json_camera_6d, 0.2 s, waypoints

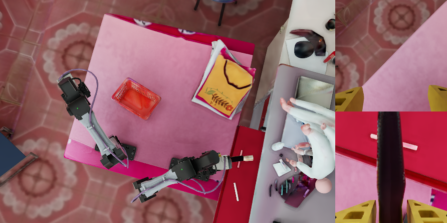R 228 218 1732, 67 -1 75, 10 99 -8, 23. L -402 -88 1716, -29 -29 91, 84 -54 10, 54. Camera 1957, 0 -18 -98
{"right": {"position": [0.228, 0.218, 1.732], "rotation": [0.739, -0.133, -0.660, 0.105, 0.991, -0.082], "gripper": 0.023}, "left": {"position": [-0.402, -0.088, 1.716], "rotation": [-0.461, -0.794, -0.396, 0.839, -0.535, 0.098], "gripper": 0.054}}

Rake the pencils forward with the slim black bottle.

{"right": {"position": [0.233, 0.186, 1.742], "rotation": [0.723, -0.196, -0.663, 0.226, 0.973, -0.040], "gripper": 0.000}, "left": {"position": [-0.402, -0.089, 1.716], "rotation": [-0.460, -0.794, -0.397, 0.839, -0.535, 0.098], "gripper": 0.055}}
